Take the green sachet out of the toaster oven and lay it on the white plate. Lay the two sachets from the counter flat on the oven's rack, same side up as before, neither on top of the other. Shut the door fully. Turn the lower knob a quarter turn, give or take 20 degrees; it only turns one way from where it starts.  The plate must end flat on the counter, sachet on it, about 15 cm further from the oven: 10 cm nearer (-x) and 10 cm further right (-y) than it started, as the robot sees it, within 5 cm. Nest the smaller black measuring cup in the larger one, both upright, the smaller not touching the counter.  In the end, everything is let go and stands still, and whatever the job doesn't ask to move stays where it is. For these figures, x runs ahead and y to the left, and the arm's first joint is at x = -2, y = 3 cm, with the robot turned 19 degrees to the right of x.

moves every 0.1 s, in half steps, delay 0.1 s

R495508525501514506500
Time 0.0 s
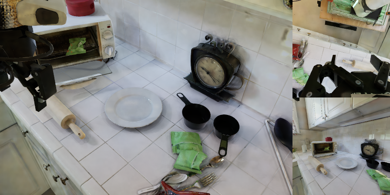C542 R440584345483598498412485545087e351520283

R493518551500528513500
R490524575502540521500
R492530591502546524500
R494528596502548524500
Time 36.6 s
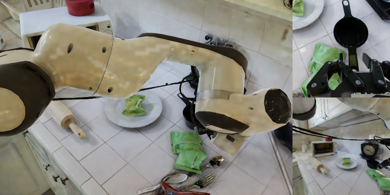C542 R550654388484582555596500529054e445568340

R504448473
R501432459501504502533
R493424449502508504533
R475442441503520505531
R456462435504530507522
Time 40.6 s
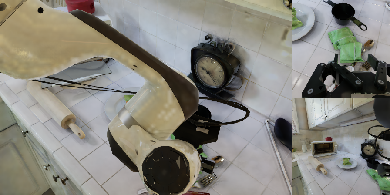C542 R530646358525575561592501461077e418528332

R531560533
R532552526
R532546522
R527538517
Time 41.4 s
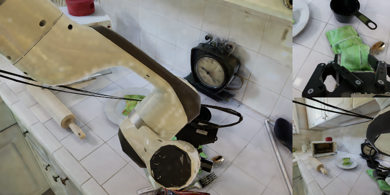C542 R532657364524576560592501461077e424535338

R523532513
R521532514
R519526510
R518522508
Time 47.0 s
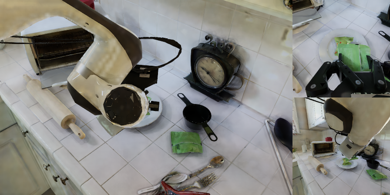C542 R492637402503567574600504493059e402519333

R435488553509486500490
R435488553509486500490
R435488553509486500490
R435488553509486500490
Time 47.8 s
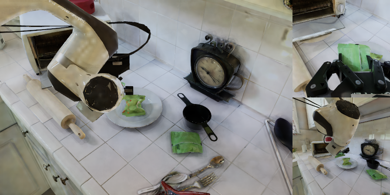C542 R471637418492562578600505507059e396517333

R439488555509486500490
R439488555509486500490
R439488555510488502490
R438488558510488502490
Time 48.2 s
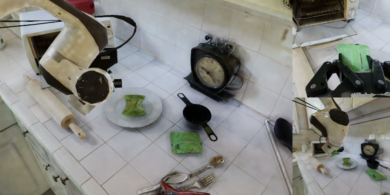C542 R460636426486559579599504515059e394517334

R438488558510486502490
R438488558510486502490
R438488558510486502490
R441490559510488502490
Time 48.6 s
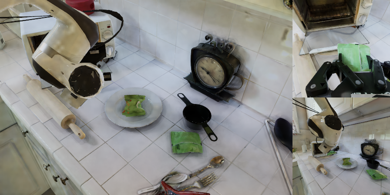C542 R449636435480557580598504521059e392517336

R439492560510486502490
R439492560510486502490
R440494561508486502490
R443496562508486502490
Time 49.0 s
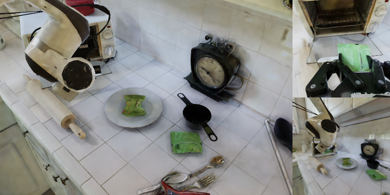C542 R439635443475554580596503528059e391517337

R443498564508486502490
R445500568510488502490
R447502571510488502490
R449504575508488502490
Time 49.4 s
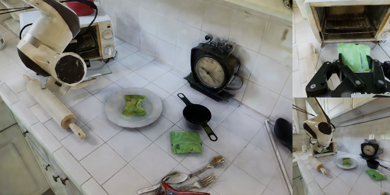C542 R427634450469551580594502535059e389517339

R454506579507488501490
R457506582507490501490
R462508586505492502490
R466512589505494502490
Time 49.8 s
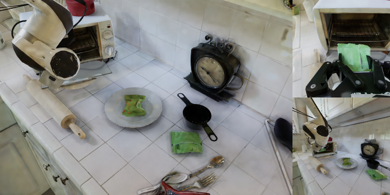C542 R417633458464548580591501541059e389518343

R470514593
R474518596502498499490
R476522599
R478522603
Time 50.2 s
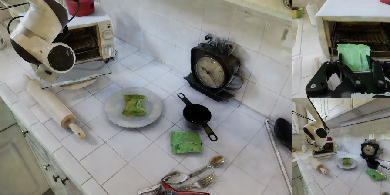C542 R409633468461546579590501544059e389520348

R481524605
R481524605
R486524602
R489524594
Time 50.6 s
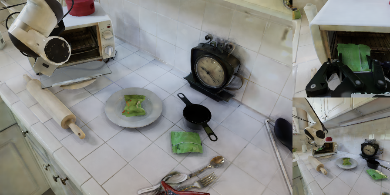C542 R403635479460546579589499545059e389524355

R495522584
R500524572
R504522563497504504490
R507522555497504504490
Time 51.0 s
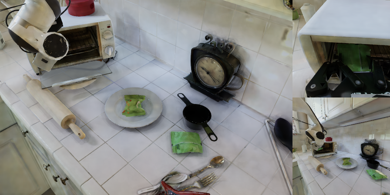C542 R399636488460546579589498546059e389527360

R507520548497506504490
R507520544497506504490
R506520542497506504490
R506522542497506504490
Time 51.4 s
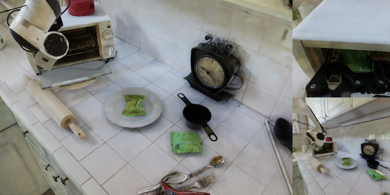C542 R398638492460546579589498546059e390529363

R507522539497506504490
R509520534497504504490
R511518528497504504490
R511514526497504504490
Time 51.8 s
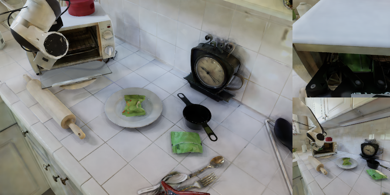C542 R398639494460546579589499545059e390531365

R512512523
R512510523
R512512523
R510512519
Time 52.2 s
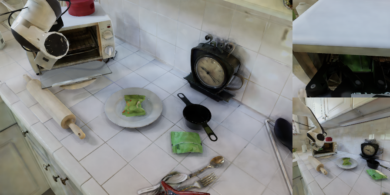C542 R398639495460546579589499545059e390531365

R508510514
R506510506
R503510501
R503510496
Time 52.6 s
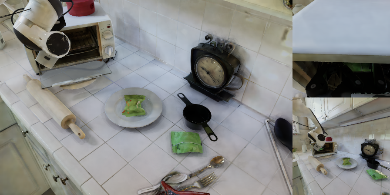C542 R399639497461546580590501544059e391533367

R502510495
R502508495
R502508495
R502508495
R502508495
R502508495
R502508495
R502508495
R502508495499500498514
R502508495499500498513
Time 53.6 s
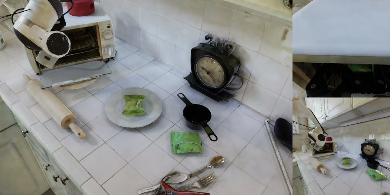C542 R399640498461546580590501543059e391533367

R502508495499500498513
R498502496500498500508
R496486500
R496474505
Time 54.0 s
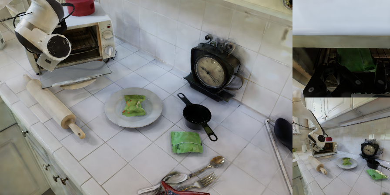C542 R400644496462548579590501543072e391534368

R496472505
R495474503
R493480499
R494486497
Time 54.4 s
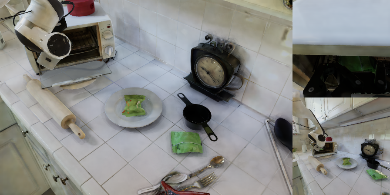C542 R400642497462547579590500543072e391534368

R494494494
R507488471
R518476449
R533468426
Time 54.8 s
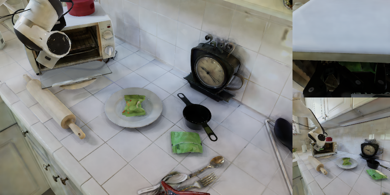C542 R399640497461547579590500544072e391532367

R543462411
R546464403
R544468400
R540474401
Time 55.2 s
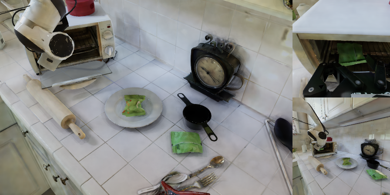C542 R405636486461547579590500544072e391527360

R540476404
R542480409498502501500
R546482412
R553484417497504499515
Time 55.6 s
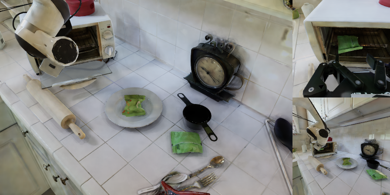C542 R412633473461547579590500544072e390522351

R557486420497506499515
R564490425496508500513
R568494428496508502500
R572496430495508503500
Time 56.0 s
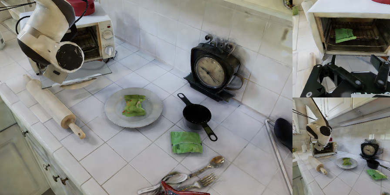C542 R421632462464549579591500542087e390519345

R573498434495510503500
R575500437492512502500
R576500439492512502500
R575500442492512502500
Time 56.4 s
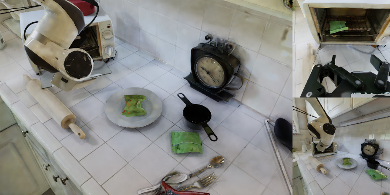C542 R432633452467552579592500538087e392518342

R577498441493512504500
R577500441493512504500
R579500440493512504500
R580500442492512502500
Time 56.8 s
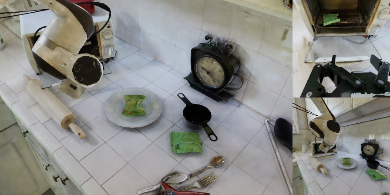C542 R442635443471555579594501534087e393518339

R580500442492512502500
R579498444492512502500
R582498445494512501500
R585498446494512501500
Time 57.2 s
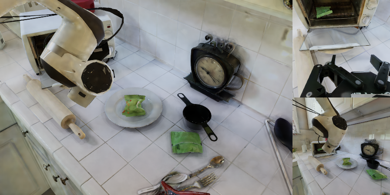C542 R453636433475558578596501530087e395518337

R587498447494512501500
R588500449493510504500
R589502450493510504500
R592506451492512502500
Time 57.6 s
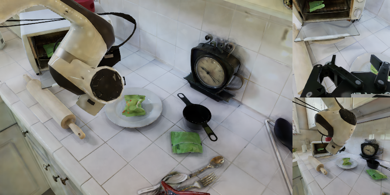C542 R463636424479560577597501525087e397518335

R595510452492512502500
R595514452492512502500
R596514451492510502500
R598516450492510502500
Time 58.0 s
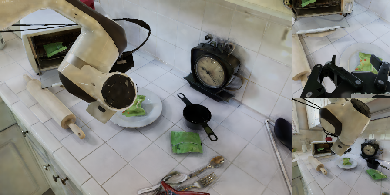C542 R474636415484563576598501520087e399519334

R598516450492510502500
R598516450492512502500
R597516448492512502500
R597514448492510502500
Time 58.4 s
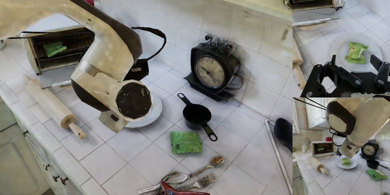C542 R486638406488566574599501516087e403520334

R599514447492510502500
R599514447492510502500
R601516446490510503500
R599518447490510503500
